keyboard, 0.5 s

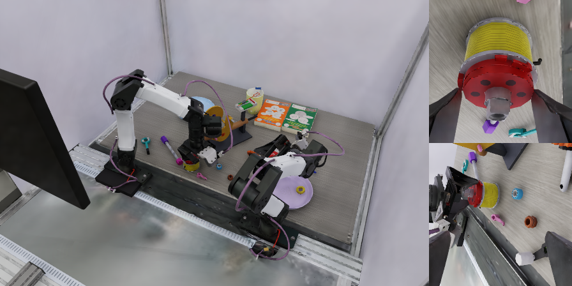R 182 850 827, -52 29 81, 54 84 5, 86. L -94 936 916, -1 100 1, -69 0 -72, 60. Camera 1006, 0 69 73, 100 0 0

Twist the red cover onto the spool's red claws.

L> a8 r3 w1 k1 e18 l1 x42
